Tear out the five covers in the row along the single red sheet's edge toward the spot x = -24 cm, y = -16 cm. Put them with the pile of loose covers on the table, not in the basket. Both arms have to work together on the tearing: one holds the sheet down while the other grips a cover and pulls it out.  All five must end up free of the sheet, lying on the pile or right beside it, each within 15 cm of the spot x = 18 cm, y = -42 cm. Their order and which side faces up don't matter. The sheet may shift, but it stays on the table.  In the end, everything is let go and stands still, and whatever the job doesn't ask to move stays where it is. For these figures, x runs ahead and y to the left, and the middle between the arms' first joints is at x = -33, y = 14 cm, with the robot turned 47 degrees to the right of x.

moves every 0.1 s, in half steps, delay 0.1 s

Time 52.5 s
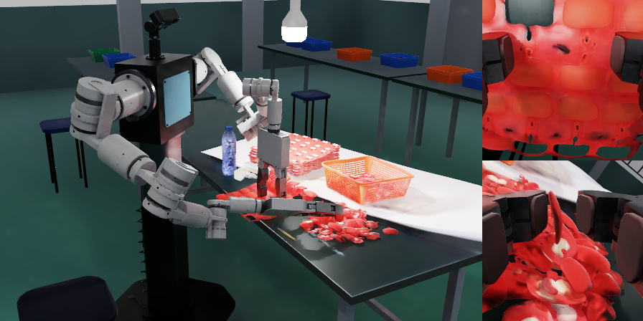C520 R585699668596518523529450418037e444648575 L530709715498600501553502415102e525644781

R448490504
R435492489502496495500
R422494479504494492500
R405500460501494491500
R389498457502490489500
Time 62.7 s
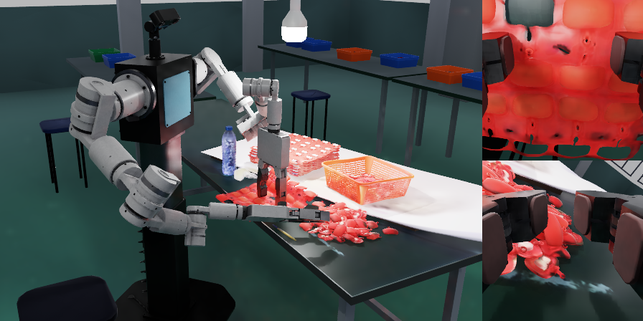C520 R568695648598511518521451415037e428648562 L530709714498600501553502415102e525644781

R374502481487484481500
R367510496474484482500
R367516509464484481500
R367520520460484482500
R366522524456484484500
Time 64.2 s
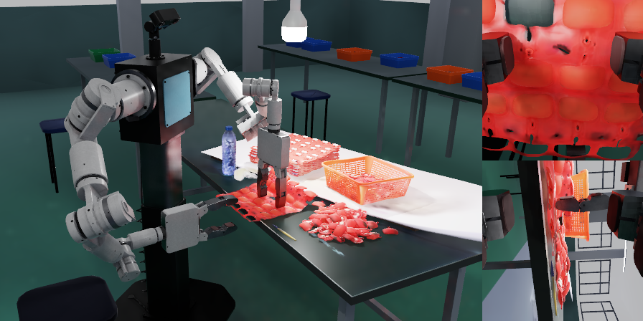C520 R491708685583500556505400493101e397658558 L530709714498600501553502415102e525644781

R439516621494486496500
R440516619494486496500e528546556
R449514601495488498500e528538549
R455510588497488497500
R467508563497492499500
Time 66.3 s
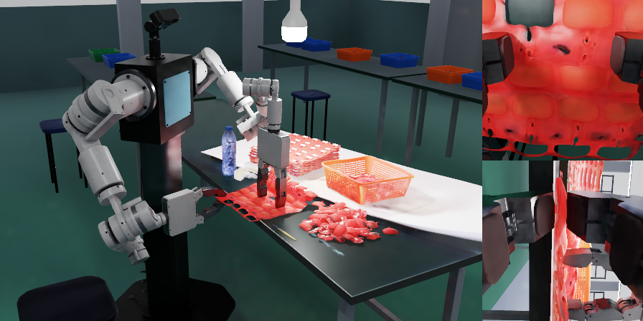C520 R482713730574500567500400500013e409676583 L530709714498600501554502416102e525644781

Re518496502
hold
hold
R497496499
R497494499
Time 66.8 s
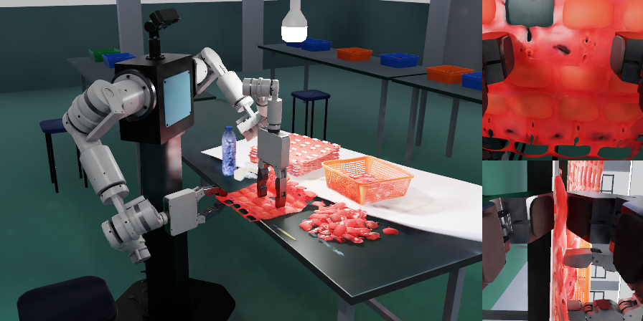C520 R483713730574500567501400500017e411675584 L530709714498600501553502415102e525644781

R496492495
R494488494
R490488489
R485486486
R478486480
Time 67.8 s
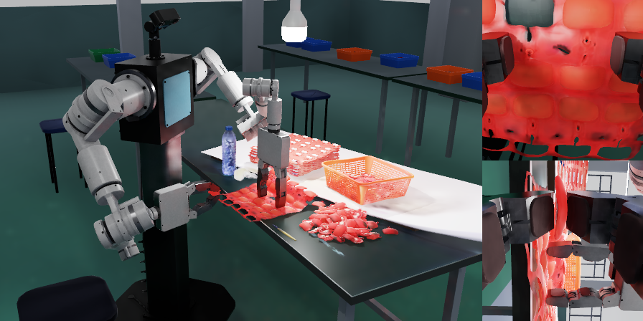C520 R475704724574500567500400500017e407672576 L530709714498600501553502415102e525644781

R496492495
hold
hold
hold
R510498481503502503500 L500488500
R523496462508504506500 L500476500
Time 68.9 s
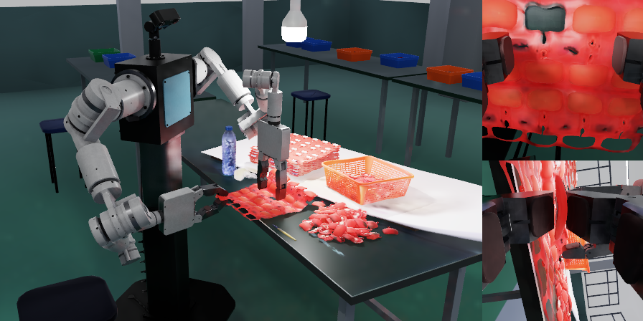C520 R488701701581498559512403480017e407663566 L530700719498600502553503415102e527640780

R564492399522514513500 L500452513e524464506
R564492399522514515500 L505458513
R566492398522514515500 L503466509
R569490401522514515500 L501482504
R575490405524514515500 L500494500e515484512
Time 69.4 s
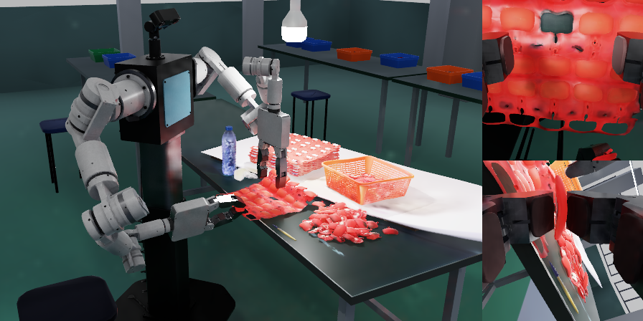C520 R505699675588499548522412458017e406654557 L530690721498600502553503415102e530634780

R586488419527514516500 Le516482515
R596488430529514517500e495484487 L505500502
R605486448531514516500e501498497
R612488458531514516500
R616486474531514516500
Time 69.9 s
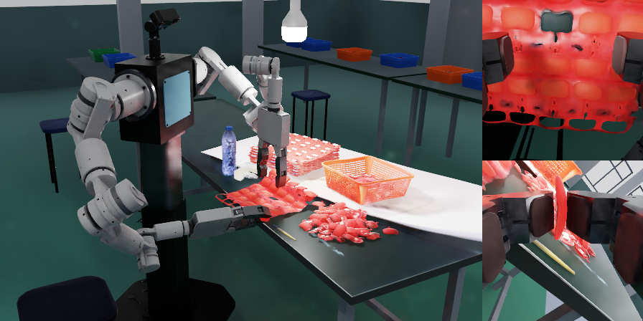C520 R527698659593503537528430435017e408649554 L530690721498600502553503415102e532632781

R616488480531512516500 Le510488511
R616492491524512515500 Le512486511
R619496494514514516500
R616502503505514515500
R613506508500512513500
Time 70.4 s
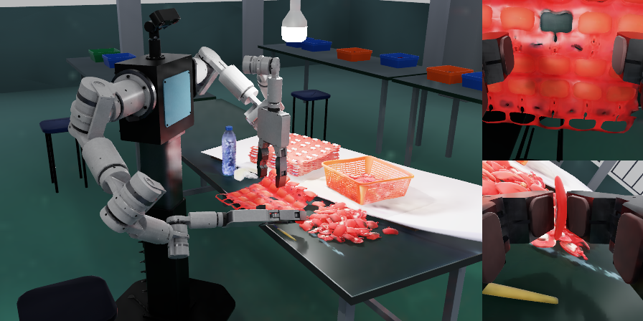C520 R558698654596511525528449419017e422649560 L530690721498600502553502415102e533631782

R596508514500508511500
R582506515500506506500
R561508516
R546510516e539490526
R524504506e526488512
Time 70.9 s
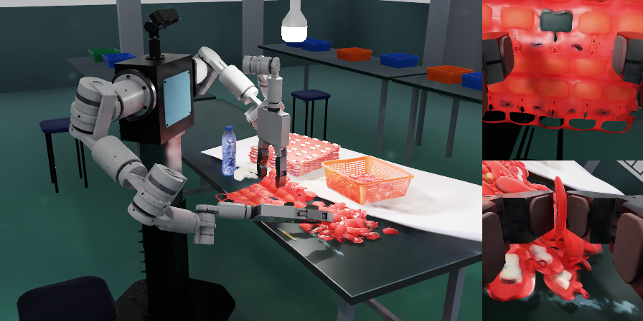C520 R580701656597518519525451417017e436650569 L530690721498600502553502415102e533631782

R508498504
hold
hold
hold
R500500500500500500520
R500502500500500500520
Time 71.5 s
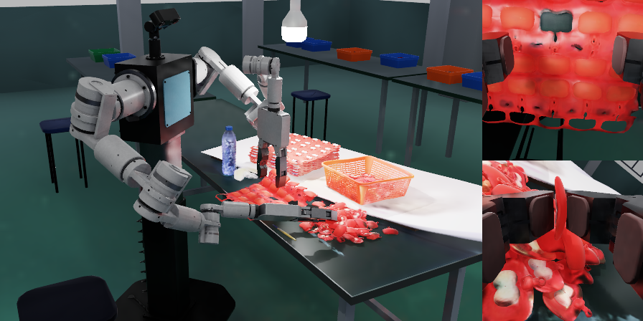C520 R582700658597517520526451417024e440648571 L530690721498600502553502415102e533631782

R500502500500500500506
hold
R484496503
R467490510
R455488510
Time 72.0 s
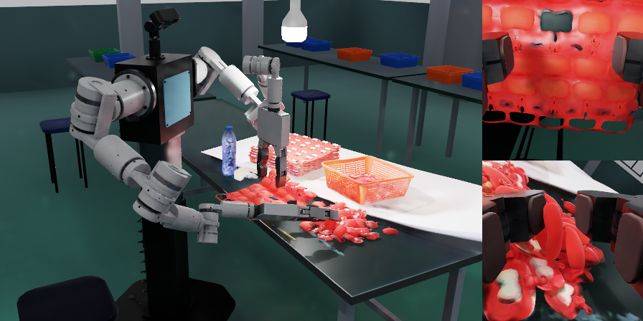C520 R580699658597517520526451417035e439648570 L530690721498600502553502415102e533631782

R451488507500498500500
R442492499501494496500
R433492490502494493500
R419496480501492491500
R410494479502490489500
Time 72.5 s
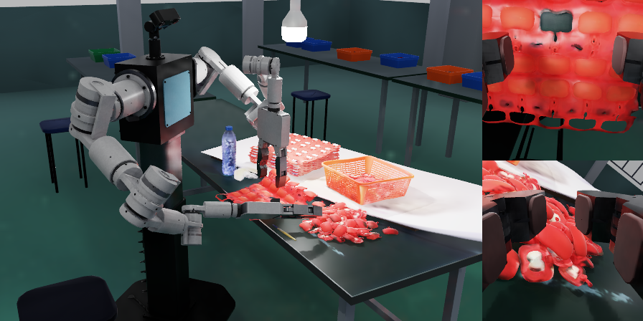C520 R565696658596513524527450418037e430649564 L530690721498600502553502415102e533631782

R420498473501492491540
R434496475502494493540
R444494475501496496539
R451494475499498498526
R460494476500500500509e448496480
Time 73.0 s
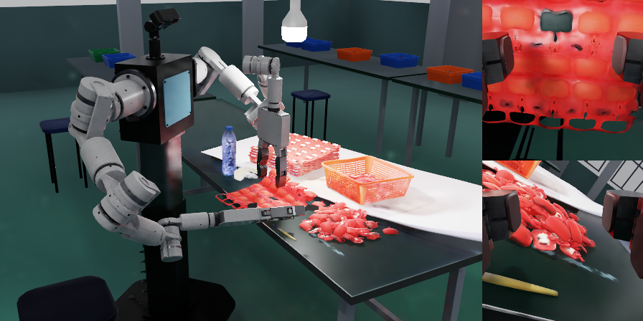C520 R545694653595506530529450419101e415647555 L530690721498600502553502415102e533631782

R467494480e450500484
R483500487
R496500495
hold
hold
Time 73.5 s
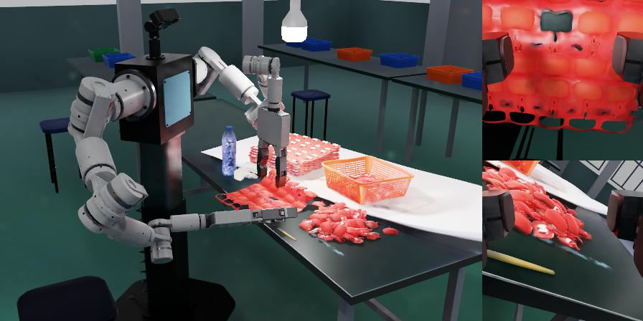C520 R540694650595506530529450418101e408646552 L530690721498600502553502415102e533631782

hold
hold
hold
hold
hold
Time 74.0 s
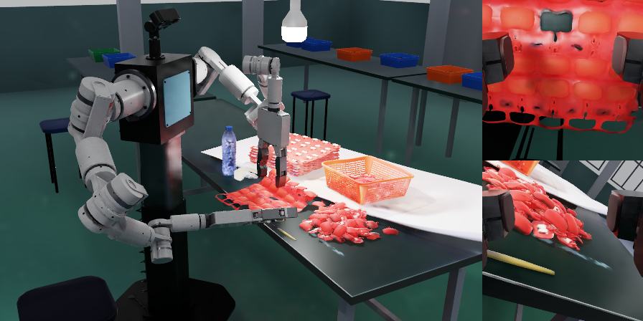C520 R540694650595506530529450418101e408646552 L530690721498600502553502415102e533631782

hold
hold
hold
hold
hold
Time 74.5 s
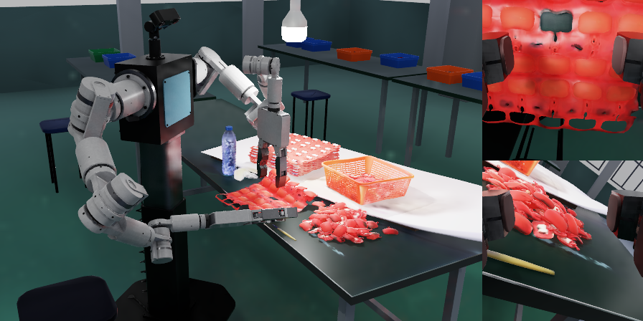C520 R540694650595506530529450418101e408646552 L530690721498600502553502415102e533631782

done
